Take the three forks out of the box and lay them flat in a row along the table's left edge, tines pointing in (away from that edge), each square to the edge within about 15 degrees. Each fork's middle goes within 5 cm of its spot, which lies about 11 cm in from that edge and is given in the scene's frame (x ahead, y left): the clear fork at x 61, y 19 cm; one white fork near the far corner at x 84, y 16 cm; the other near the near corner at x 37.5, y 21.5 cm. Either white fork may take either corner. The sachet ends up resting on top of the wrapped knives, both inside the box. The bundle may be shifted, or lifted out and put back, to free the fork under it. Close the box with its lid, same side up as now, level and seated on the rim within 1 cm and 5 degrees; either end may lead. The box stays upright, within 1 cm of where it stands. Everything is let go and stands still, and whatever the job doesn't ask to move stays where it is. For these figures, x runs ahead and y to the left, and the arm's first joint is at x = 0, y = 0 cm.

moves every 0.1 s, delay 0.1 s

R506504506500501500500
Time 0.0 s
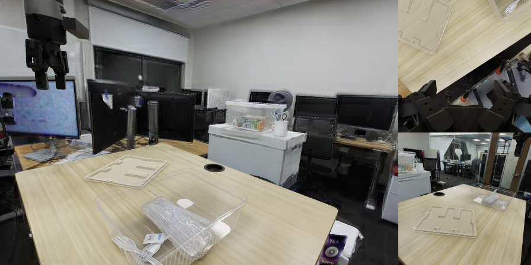C513 R407506377499600499521499402085

R521515521500505500500
R540533542500511500500
R554554563500516500500
R557574576500519500500
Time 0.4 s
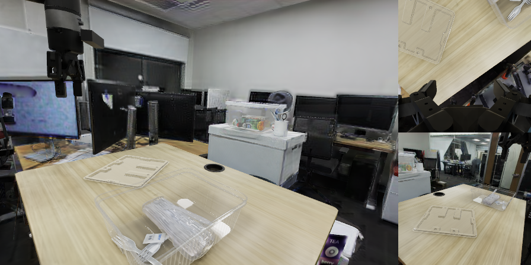C513 R416513386499600499513499401085

R552589582500520499500
R540597579500520499500
R527596570500518500500
R515582554501515500500
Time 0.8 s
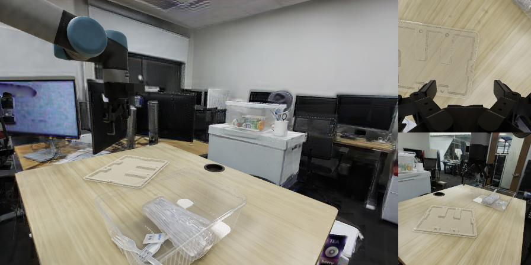C513 R434544415500600500488500401085

R506556534500509500500
R501526515500504500500
R498508503
R499501499
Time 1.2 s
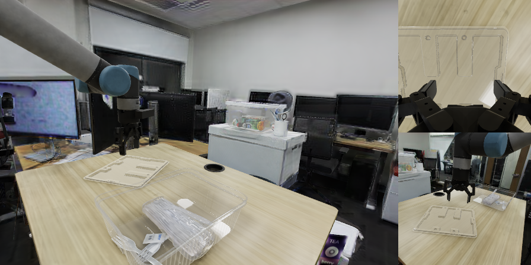C513 R437562426500600500477500403085

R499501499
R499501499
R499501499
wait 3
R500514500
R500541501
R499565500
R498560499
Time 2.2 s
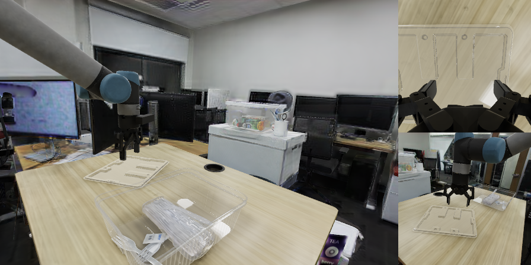C513 R437571427500600500477500403085

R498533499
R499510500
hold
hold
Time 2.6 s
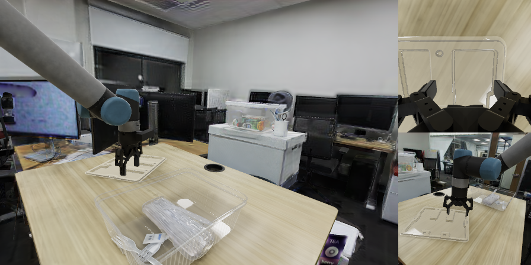C513 R437582426500600500477500403085

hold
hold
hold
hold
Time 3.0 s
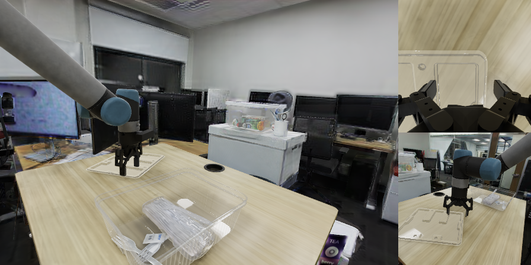C513 R437582426500600500477500403085

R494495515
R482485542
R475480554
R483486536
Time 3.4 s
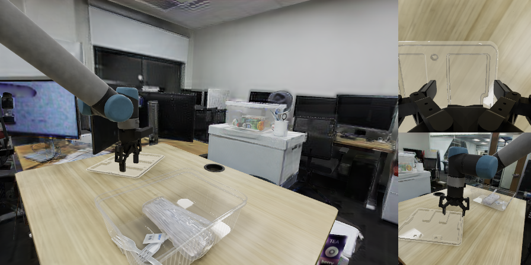C513 R435581431500600500477500403085

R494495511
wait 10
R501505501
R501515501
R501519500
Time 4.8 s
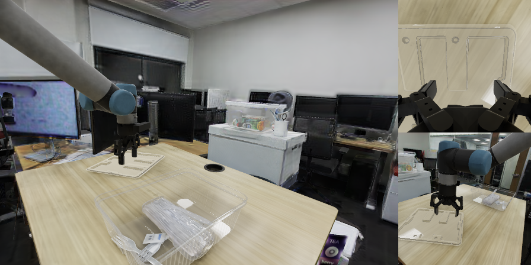C513 R430578441500600500478500403085

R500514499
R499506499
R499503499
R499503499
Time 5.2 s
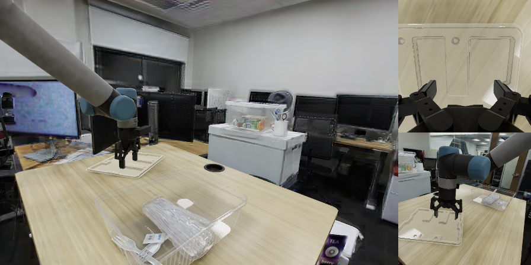C513 R431582441500600500477500403085

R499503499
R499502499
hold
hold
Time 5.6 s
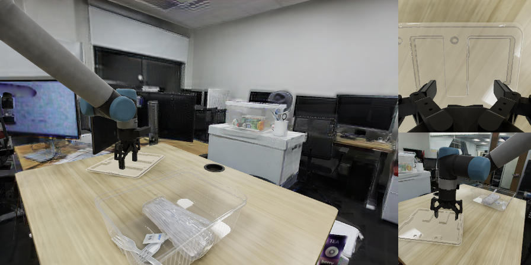C513 R430582440500600500477500403085

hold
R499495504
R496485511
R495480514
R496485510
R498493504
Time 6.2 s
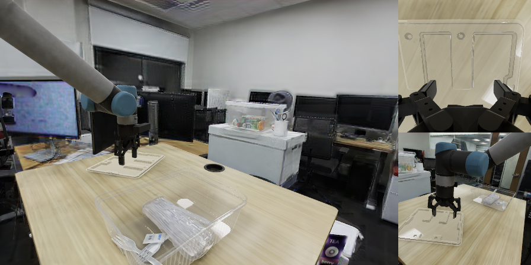C513 R429579443500600500477499403085

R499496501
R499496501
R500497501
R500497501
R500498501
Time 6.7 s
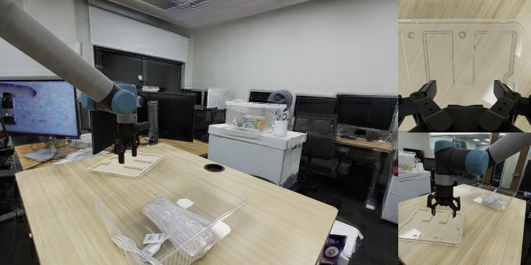C513 R429578444500600500477500403085

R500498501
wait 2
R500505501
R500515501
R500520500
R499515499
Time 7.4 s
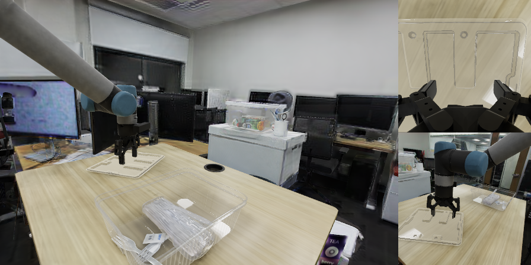C513 R429580444500600500477500403085

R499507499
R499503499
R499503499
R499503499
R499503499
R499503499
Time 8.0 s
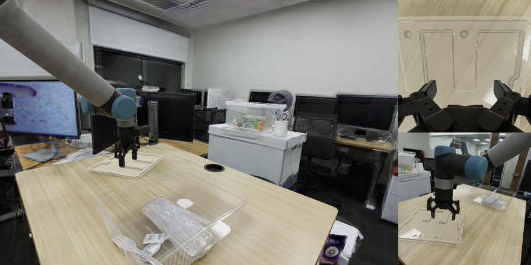C513 R429582444500600500477500403085

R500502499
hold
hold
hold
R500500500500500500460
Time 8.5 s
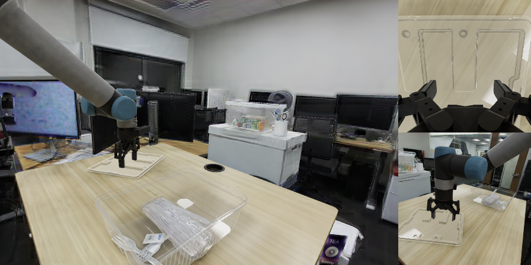C513 R429582444500600500478500403085

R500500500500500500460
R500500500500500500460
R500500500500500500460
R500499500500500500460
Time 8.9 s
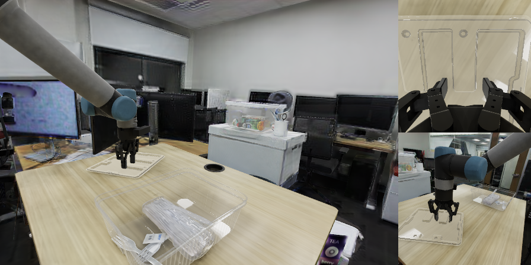C513 R429582444500600500478500403049

R500499500500500500460
R500499500500500500467
R500500500500500500468
R500500500500500500468
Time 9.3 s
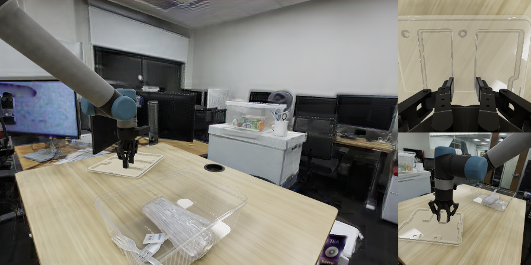C513 R429582444500600500478500403032

hold
R500495500
R501490500
R509477498
R517468497
R516473497
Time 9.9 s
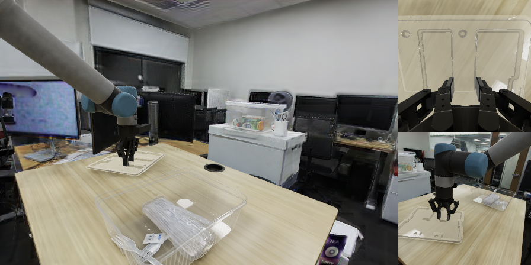C513 R429580444500600499478499403032

R508486499
R503496501
R502497501
R502497501
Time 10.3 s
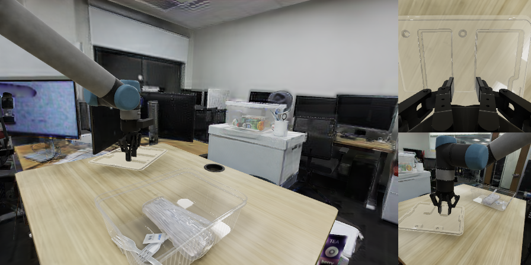C513 R433574443500600499478499403032

R501498500
hold
hold
R534508495
R594524480
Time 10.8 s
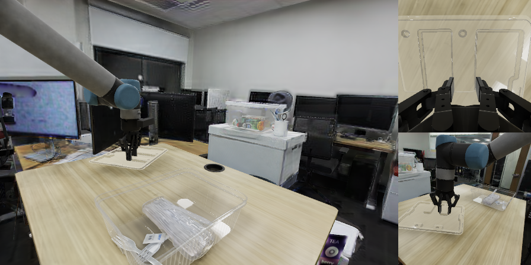C513 R434573443500600500478500403032

R620533470
R580524477
R525509492
hold
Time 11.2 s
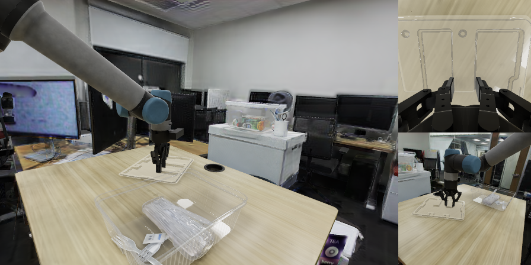C513 R465581435500600500477500403032

hold
hold
R499502501
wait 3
R499500500500500500540
R499500500500500500540
R500495500500500500540
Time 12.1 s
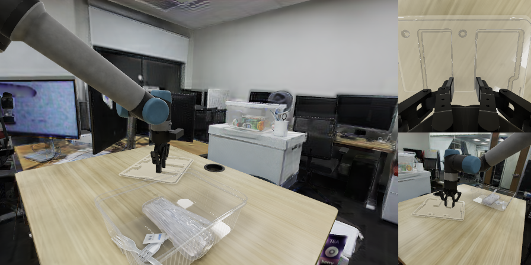C513 R465582435500600500477500403036

R500490500500500500540
R501477496500500500532
R502467491500500500519
R506455477499507497506
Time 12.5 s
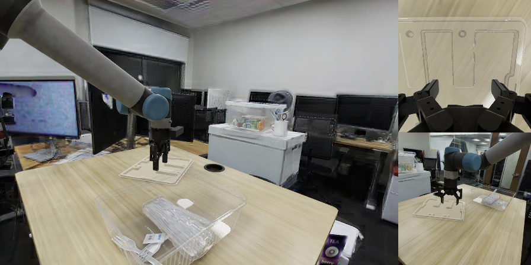C513 R465579435500600500477500403079

R509451466497515494500
R507466472498513495500
R504484487499506498500
R501499498
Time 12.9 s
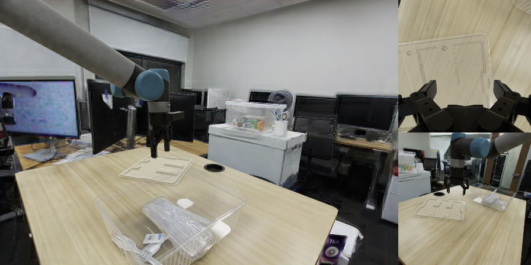C513 R467564426505600497465499406085

R501499498
R500500498
R500500498
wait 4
R510489480499504498500
R531465432498513494500
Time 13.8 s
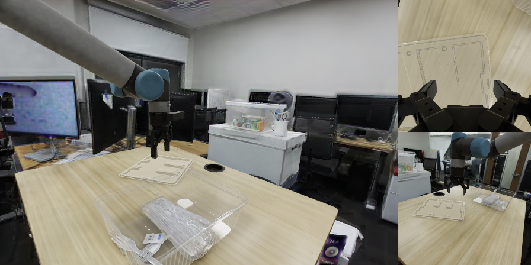C513 R467563425504600497465499406085

R548437373495525490500
R535451399496520493500
R524448386495523492500
R511453387495522492500
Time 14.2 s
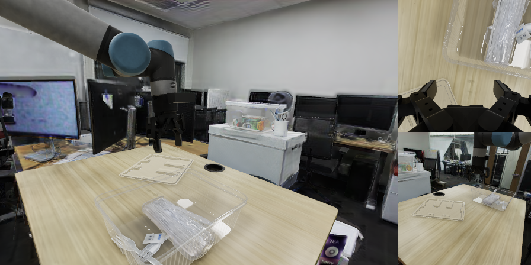C513 R479547393512599491445499416085

R508459401496519493500
R500478445497511496500
R499493482499504499500
R499494485499503499500
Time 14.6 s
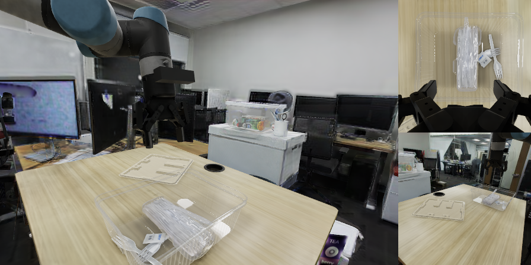C513 R482534362517597483429500430085

hold
hold
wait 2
R507510498
R522535489
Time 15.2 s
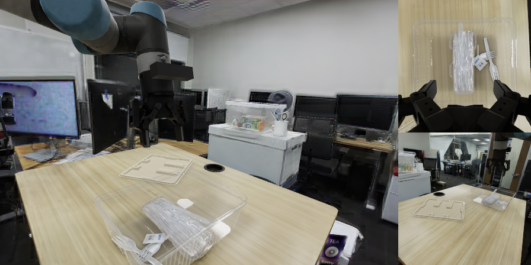C513 R482534360517597482428500431085

R537566477
R542586467
R536584465500499501500
R522561474
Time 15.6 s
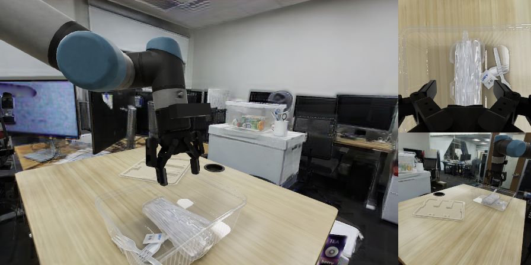C513 R494556351517597482428500431085

R509531487
R501509497
R500502500
hold
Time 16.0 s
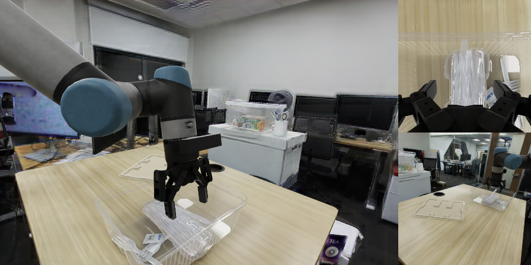C513 R498567346517597482428500430085

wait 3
R500501500500500500460
R500500500500500500460
R500500500500500500460
R500500500500500500460
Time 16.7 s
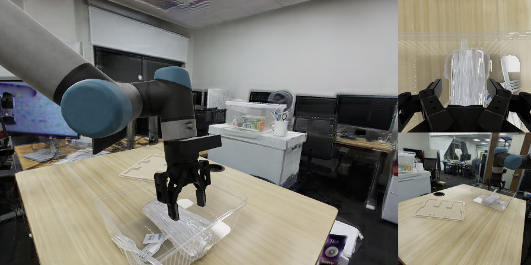C513 R498567346516597482428500430069

R500500500500500500460
R500500500500500500460
R500500500500500500468
R500500500500500500484
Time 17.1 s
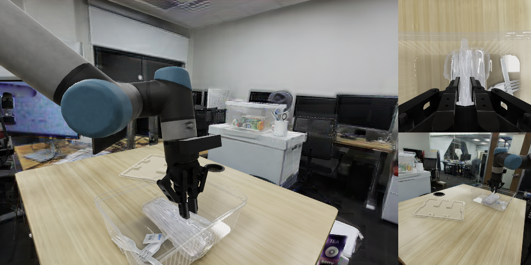C513 R498567346516597482428499430014

R500500500500500500488
R500500500500500500488
R500500500500500500488
hold
R500496500
R500492500
R500481500
R501473500
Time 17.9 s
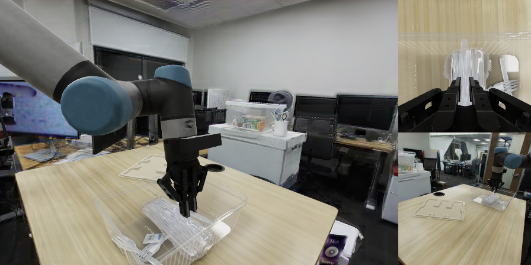C513 R498566346516597482428499430012

R498464503
R496461506
R489459516501508498490
R484459523502515497490
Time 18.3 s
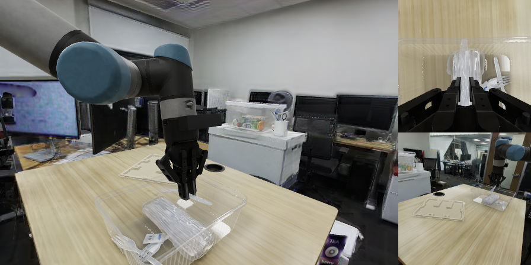C513 R496555347516597482428499431012

R487473518501514498490
R495485508500506499490
R500496501
R500497502
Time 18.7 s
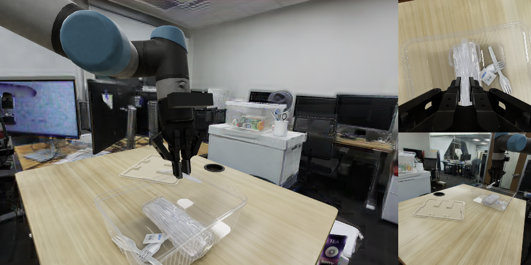C513 R493547352515597481419501441012

R500498502
R500498502
R500498502
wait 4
R500500501500499500490
R499501504500496500490
R498502510500493501490
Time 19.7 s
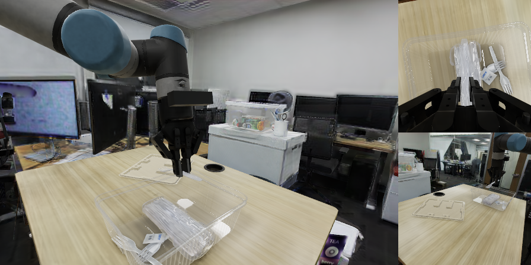C513 R493546353515597481420501441012

R497503516500489502490
R496505522499486503490
R495507527499482504490
R494508532499478504490
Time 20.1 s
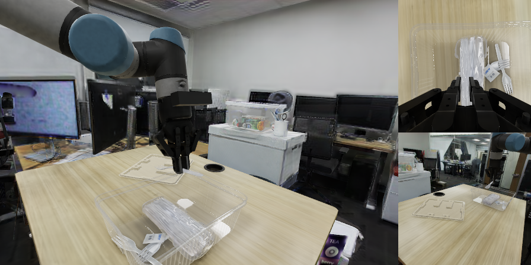C513 R492547359516597483429499430012

R492509536499475505490
R490510540498472505490
R488511544498470505490
R485512547498467505490
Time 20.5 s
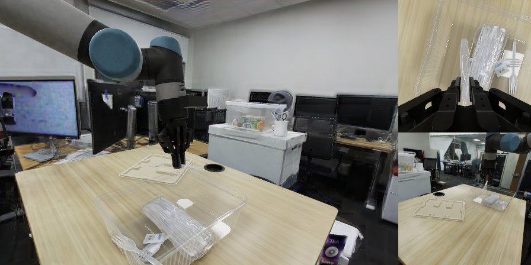C513 R489549372516598486455495411012

R483513550498465505490
R480514552497464506490
R478514553497462506490
R474514554497461506490
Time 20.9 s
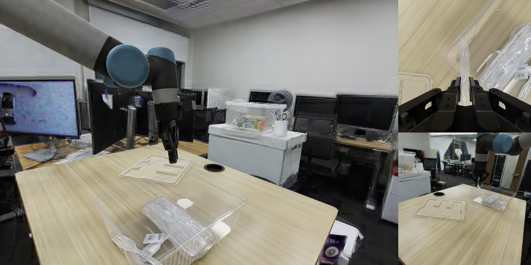C513 R483553390515598490497490401012

R471514555498459505490
R468515556498459505490
R466516555498458505490
R463516554497458505490
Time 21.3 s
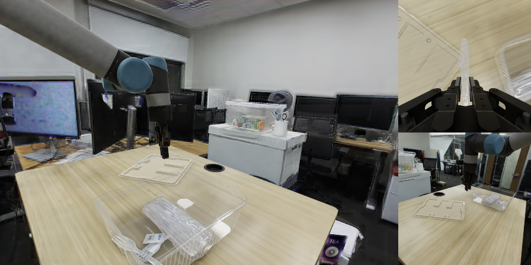C513 R472557409513599494547489412012

R460516553497457505490
R457516552498458505490
R456516550498458504490
R454516547498459504490
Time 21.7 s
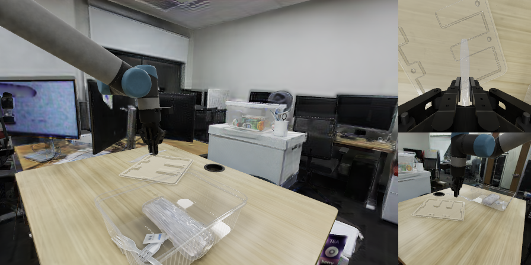C513 R458562428510599497585490449012

R454516545498459504490
R453516542498461504490
R453516539499462504490
R452515535499464503490
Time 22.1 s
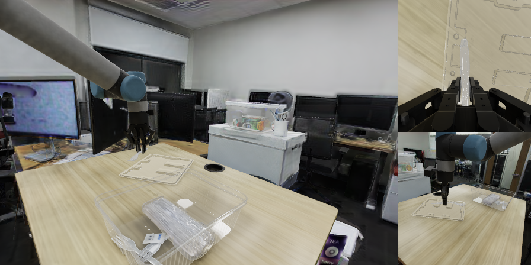C513 R441566444506600499600494496012

R454514532499465503490
R456513529499468502490
R459513526499470503490
R461513522499473503490
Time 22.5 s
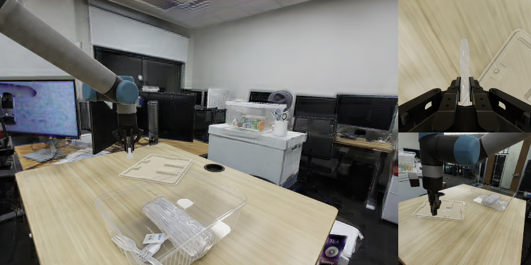C513 R425570456504600500592497538012

R465512519499475502490
R469511516500479502490
R474509513500482502490
R479508510500486502490
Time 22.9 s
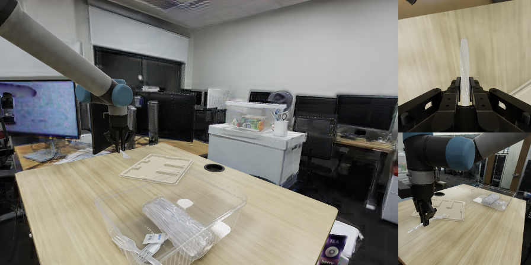C513 R412573462501600500577499564012

R484506507499489501490
R490505504500494500490
R495504502
R499504501
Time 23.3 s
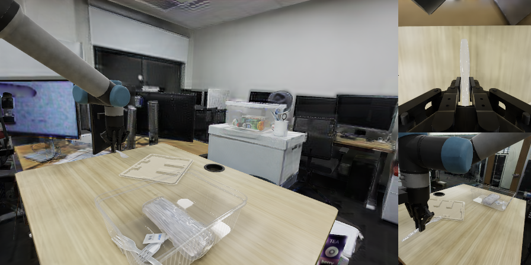C513 R407575465500600500569499573012

R500503500
R500503500
R499503499
R499503499
R500503499
R500502499
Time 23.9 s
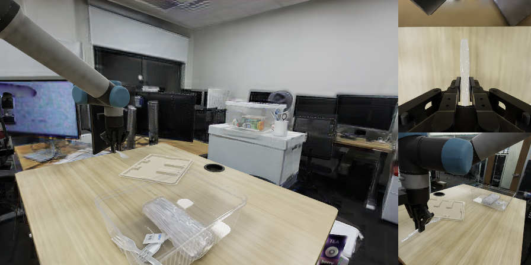C513 R407575465500600501568499573012

hold
hold
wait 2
R500507500
R500518500
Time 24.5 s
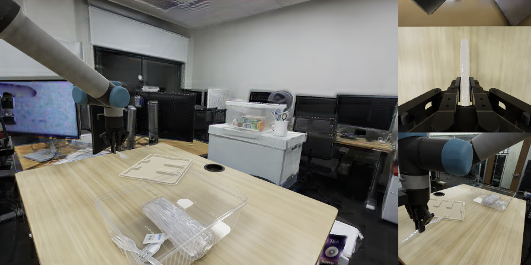C513 R407576465500600500568499573012

R500523500
R500515500
R500505500
hold
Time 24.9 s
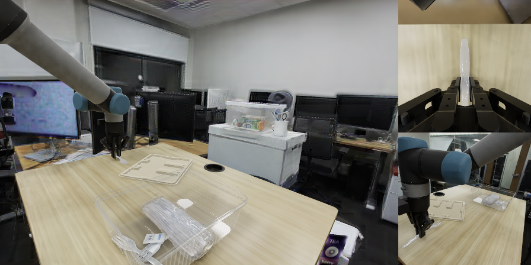C513 R407581465500600500568499573012

hold
hold
R500500500499500501540
R500500500499500501540
R500496500500500500540
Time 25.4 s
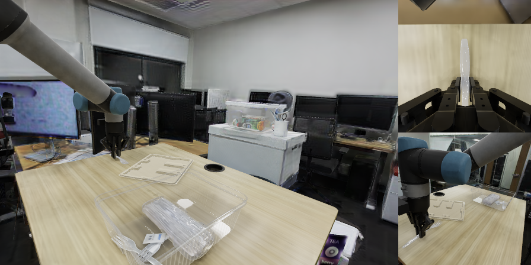C513 R407581465500600500568500573017

R501492500500500499540
R502480498500500500540
R503472497500500500537
R510462488501492500524
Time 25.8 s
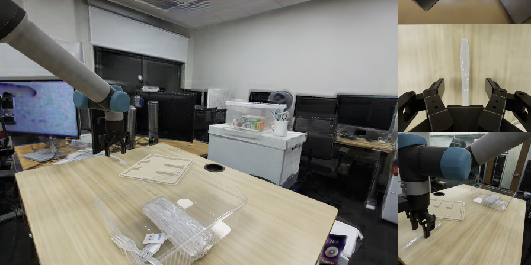C513 R407578464500600499568501573068

R517458480501484500511
R515470484500486500500
R507485493500494500500
R501497500
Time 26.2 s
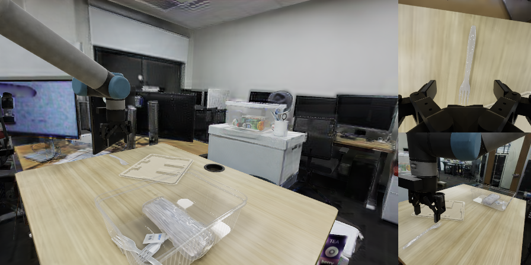C513 R411567459499600500558500582085

R500497500
R501497500
R501497500
R500497500
R500498500
hold
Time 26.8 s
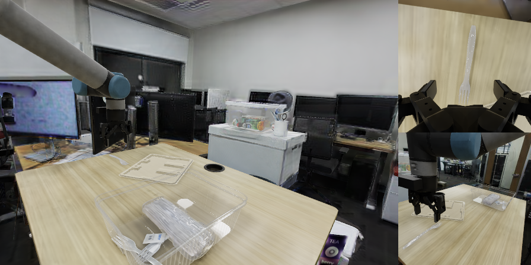C513 R411567459500600500558501582085

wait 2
R502499500
R505499498500503500500
R510499495500507500500
R516498491500512500500
R522498488500516500500
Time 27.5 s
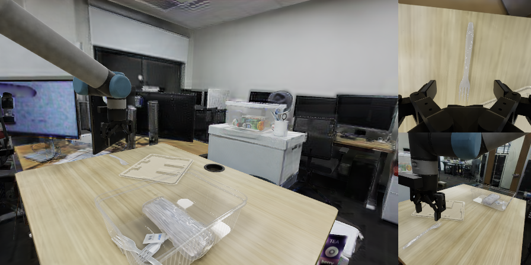C513 R413566458500600500562500579085

R527498484500520500500
R530499481500523500500
R534498477500526500500
R537498475500530500500
